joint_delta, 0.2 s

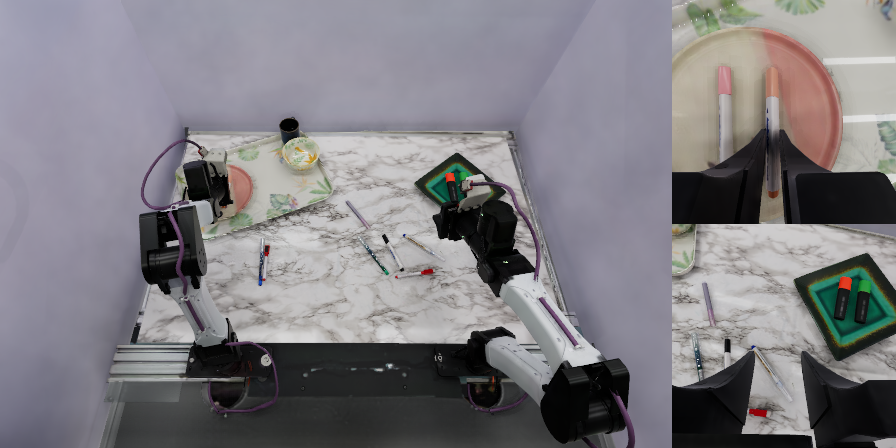R joints 10 54 33 -1 -6 -2, 320 -229 181, 89 26 -38, 28 -96 0, 48. L joints 11 109 58 16 10 7, 479 375 52, 82 -2 -57, -2 -100 0, 13. Camera -160 54 966, 50 -1 -87, 0 -100 1

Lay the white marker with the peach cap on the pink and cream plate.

R501502495497500500501 L506529491570497487487
